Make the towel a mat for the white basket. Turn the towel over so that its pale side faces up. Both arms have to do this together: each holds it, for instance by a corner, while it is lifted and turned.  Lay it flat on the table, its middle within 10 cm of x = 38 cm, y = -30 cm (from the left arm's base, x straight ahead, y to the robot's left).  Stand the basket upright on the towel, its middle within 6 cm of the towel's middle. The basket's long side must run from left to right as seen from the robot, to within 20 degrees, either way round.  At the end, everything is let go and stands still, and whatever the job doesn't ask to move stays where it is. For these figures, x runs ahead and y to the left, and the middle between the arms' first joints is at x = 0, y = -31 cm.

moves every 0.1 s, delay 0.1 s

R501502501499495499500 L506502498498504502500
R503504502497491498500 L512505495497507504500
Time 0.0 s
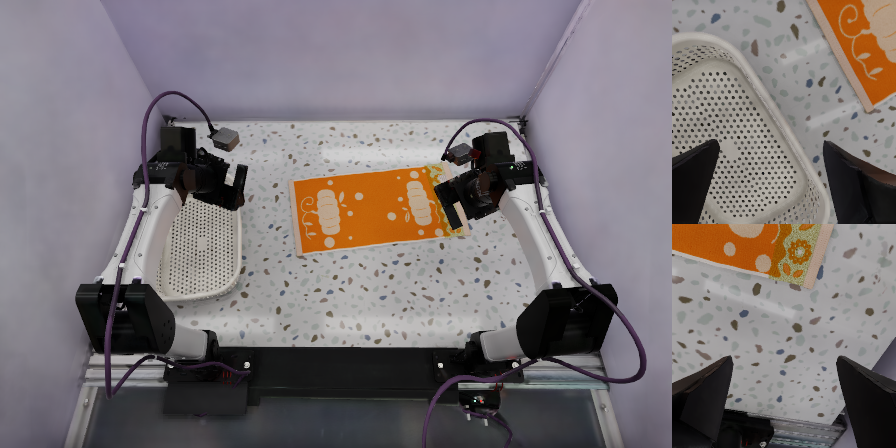C562 R571699364500592539592485537087 L431696378524579556592499462087

R506509505494479495489 L525511489493516509489
R509512508492469493489 L538514485490525514489
R512514512490459492483 L548518481487533518483
R512513514489452491490 L551517479486537521490
R512514514489447491485 L550519477486538522485
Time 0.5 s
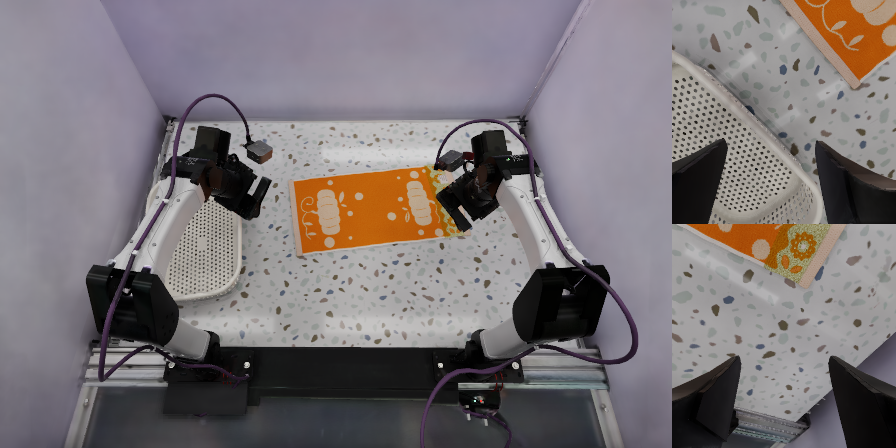C562 R575704366498596528578484561071 L444702373526588540580504440071

R512517512488445491491 L549521475486539523491
R512525510488446491488 L545531475486538523488
R513532510488447492493 L543538476486537523494
R511539510489451493493 L537545478487533521493
R512544509490455493500 L533547481489530519500
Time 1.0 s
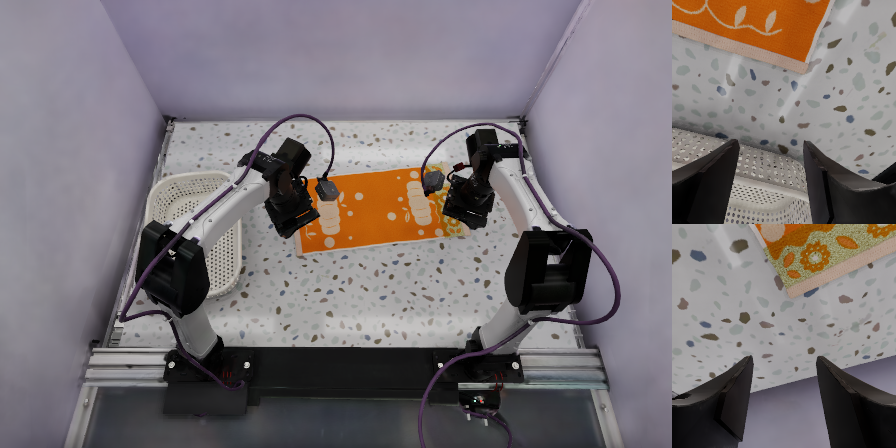C562 R579714371497599510528491596053 L466715365515598512540505409054

R511539506492464493500 L523536488492523514500
R510532505494472494500 L517524494495518510500
R508517506498482496500 L509508500498511505500
R505508505500489498500 L504499502500507503500
R504504502500494499500 L501495501500504501500
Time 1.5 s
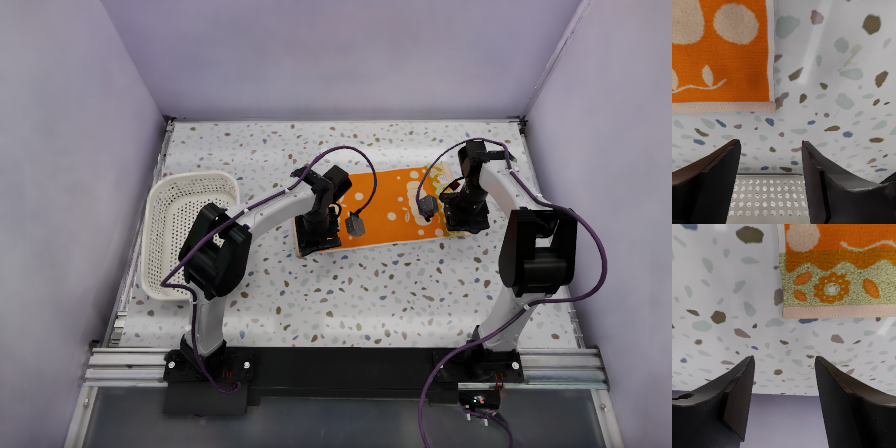C562 R581726373500600500492500600051 L475729360501600500517499401051

R504503499499497499500 L501494500500503501500
R504504497 L501495500
R504504496 L501495500
R503503496 L501496499
R502502498 L500497498
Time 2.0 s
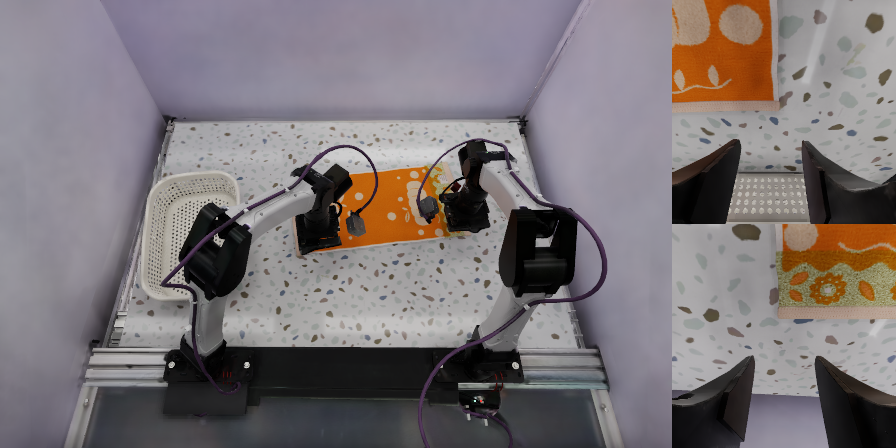C562 R582726374500600501489499599051 L475728361501600501515501401051

L499499497
L499500498
hold
hold
hold
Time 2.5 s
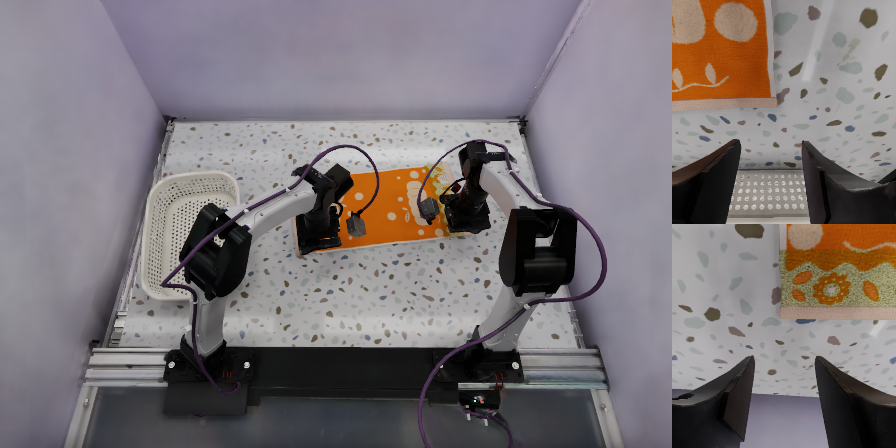C562 R582727373501600500488500599051 L475728360500600500513500401051

hold
R499506499 L500508500
R498513498 L500515499
R496527496 L500529498
R494538496 L499542496
R494539500 L498546495
R494535505 L500543498
R494524510505500500500 L502530502
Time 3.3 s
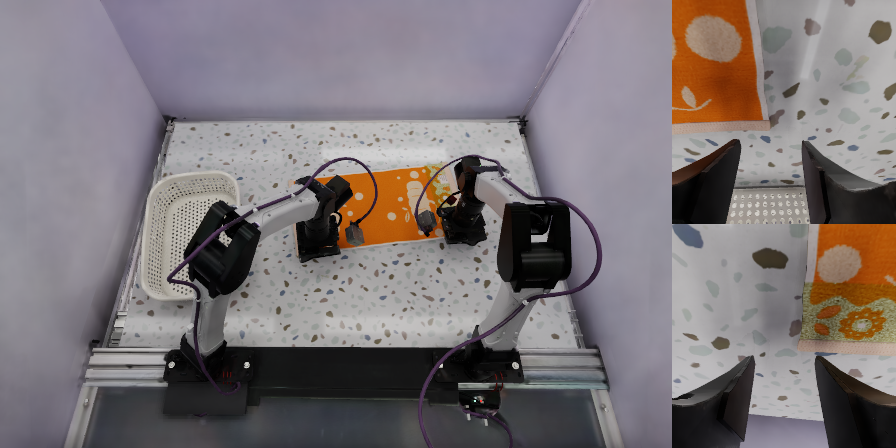C562 R582738369501600496488504599051 L474738359498600498513498401051

R494516510505500500500 L503521503503499498500
R495510508504500500500 L502514502502499498500
R494508506 L501510500
R494507504 L499509498
R494507503 L499509498
